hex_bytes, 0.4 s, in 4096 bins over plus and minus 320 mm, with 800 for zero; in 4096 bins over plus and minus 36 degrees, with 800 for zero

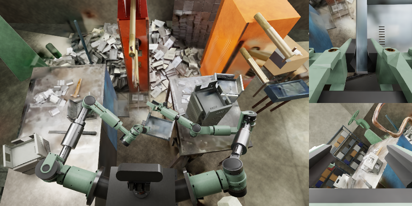R -22 1017 576, -84 -1 55, 35 76 55, 75. L -61 1299 517, 13 89 44, 96 0 -29, 12. Camera 1385, 1 87 49, 100 -1 0

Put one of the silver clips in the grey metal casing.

8038487F37B982B825000800800800800800800FFF
